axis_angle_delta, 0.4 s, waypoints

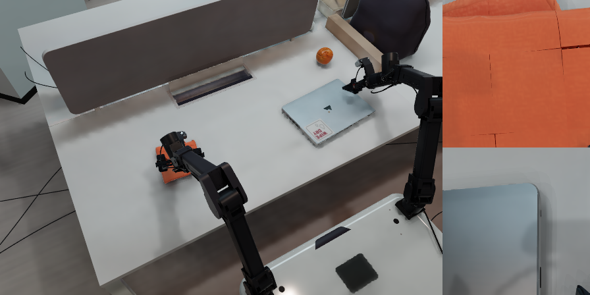R 524 -478 56, 66 26 -70, 11 -96 -26, 88. L 541 317 25, 53 -15 -84, -28 -96 0, 88. Camera -157 526 1115, 51 -28 -82, -47 -88 1

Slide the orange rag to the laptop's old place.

right rotation: 0.27 0.93 -0.24 0.1
left position: -1.6 -7.1 -0.9; rotation: -0.07 0.99 -0.14 2.1
